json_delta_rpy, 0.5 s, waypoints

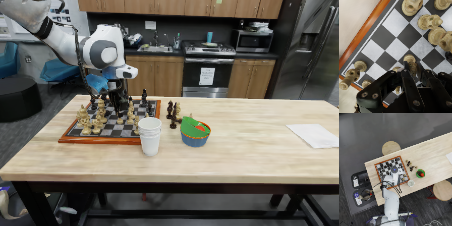R 568 -115 65, 0 0 -100, 61 79 0, 20. Camera -68 -456 467, 85 16 -49, 21 -98 3

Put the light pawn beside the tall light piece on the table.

{"arm": {"position": {"x": -3.8, "y": 1.3, "z": 45.2}, "rotation": {"roll": 0.0, "pitch": -0.1, "yaw": 2.3}, "grip": 0.00}}
